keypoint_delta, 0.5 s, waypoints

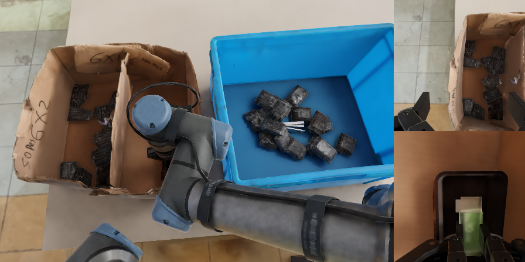R -29 783 235, 13 99 1, 99 -13 10, 19. L -360 411 225, -6 88 47, 100 2 9, 88. Camera 836, 4 92 38, 100 -4 0

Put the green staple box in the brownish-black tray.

R501502500486501499513498502
